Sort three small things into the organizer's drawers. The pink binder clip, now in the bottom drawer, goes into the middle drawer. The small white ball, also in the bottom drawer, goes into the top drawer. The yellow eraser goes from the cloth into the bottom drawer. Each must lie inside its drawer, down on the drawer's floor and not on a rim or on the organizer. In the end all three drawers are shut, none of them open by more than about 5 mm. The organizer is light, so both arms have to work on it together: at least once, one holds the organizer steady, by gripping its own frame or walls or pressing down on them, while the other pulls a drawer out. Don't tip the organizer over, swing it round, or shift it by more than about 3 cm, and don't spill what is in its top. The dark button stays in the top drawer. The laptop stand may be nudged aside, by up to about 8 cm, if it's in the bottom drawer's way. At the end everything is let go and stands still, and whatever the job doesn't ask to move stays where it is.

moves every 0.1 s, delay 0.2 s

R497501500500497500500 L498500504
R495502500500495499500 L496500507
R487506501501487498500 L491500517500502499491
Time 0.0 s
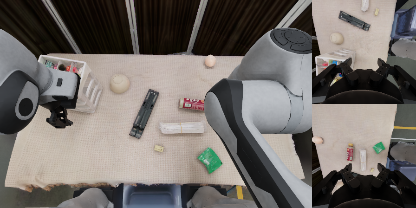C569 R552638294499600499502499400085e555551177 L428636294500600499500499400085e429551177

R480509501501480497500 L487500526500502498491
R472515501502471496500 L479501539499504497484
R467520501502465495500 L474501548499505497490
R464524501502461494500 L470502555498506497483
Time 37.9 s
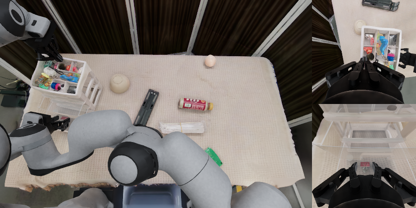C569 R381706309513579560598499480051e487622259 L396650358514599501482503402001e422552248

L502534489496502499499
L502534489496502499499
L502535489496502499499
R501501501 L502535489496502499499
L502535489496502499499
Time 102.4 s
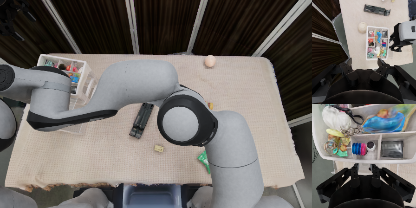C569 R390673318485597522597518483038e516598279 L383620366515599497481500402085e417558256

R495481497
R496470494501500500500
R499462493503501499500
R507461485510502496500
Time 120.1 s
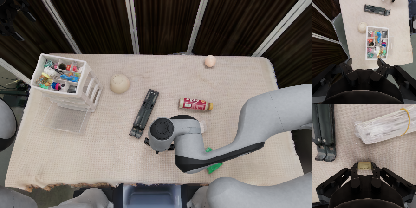C569 R501707273498600497597501475040e605586263 L383620366515599497481500402085e417558257

R485457499499498498490
R465463501499497497490
R448469503499497497490
R430474507500497497490e441500548
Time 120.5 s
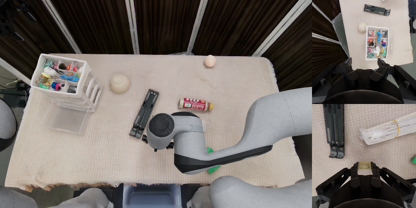C569 R497696274497600498597503475040e604584262 L383620366515599497481500402085e417558257

R419477509500499497490e427501553
R413478509501500496490
R411479508500501496490
R412483509501501496490
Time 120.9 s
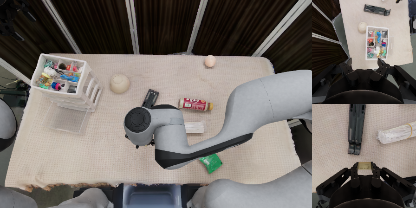C569 R477689277496600500597503478040e590583272 L383620366515599497481500402085e417558257

R414485510501502496490
R414489511502502496490
R414492511502502496490
R412494510503502496490e411514508
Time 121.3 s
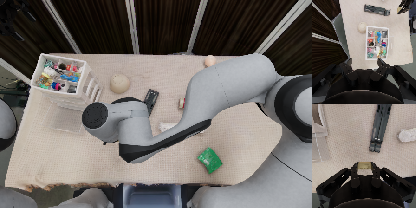C569 R451685281497600502598503478040e566584281 L383620366515599497481500402085e417558257

R411495509503502496490
R409496507503502496490
R408498506503502497490
R411501507503502497490
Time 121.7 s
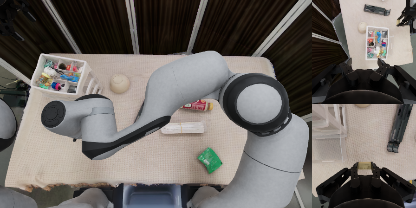C569 R427684286500600508598502478040e542588283 L383620366515599497481500402085e417558257

R414504508503502497490
R427506515503501498490
R438507522
R455508527500499498490
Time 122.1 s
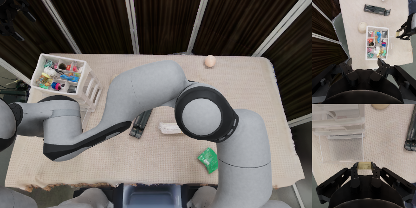C569 R404685290502599514597502476040e521594280 L383620366515599497481500402085e417558257

R467508531
R476511525
R480514517
R483515506
